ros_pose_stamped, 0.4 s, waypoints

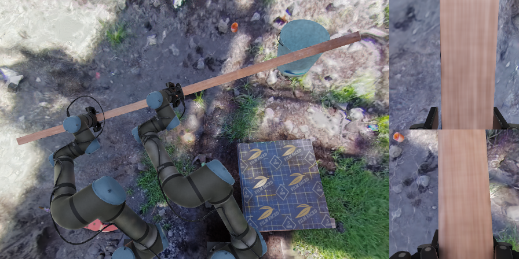R 856 28 326, 56 -22 -80, -82 -28 -49, 48. L 717 482 305, 50 9 -86, 82 28 50, 59. Camera 149 -199 1563, 36 9 -93, 3 -100 -9
right_pose: {position: {x: 0.8562, y: 0.0279, z: 0.3263}, orientation: {x: -0.742, y: 0.591, z: -0.303, w: 0.092}}
right_gripper: {position: 0.0475}
left_pose: {position: {x: 0.7173, y: 0.4821, z: 0.3051}, orientation: {x: 0.570, y: 0.779, z: 0.192, w: 0.180}}
left_gripper: {position: 0.0593}

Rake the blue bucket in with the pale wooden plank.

right_pose: {position: {x: 0.9409, y: 0.0089, z: 0.3489}, orientation: {x: -0.768, y: 0.514, z: -0.338, w: 0.178}}
right_gripper: {position: 0.0071}
left_pose: {position: {x: 0.6913, y: 0.4830, z: 0.3159}, orientation: {x: 0.480, y: 0.812, z: 0.263, w: 0.203}}
left_gripper: {position: 0.0592}
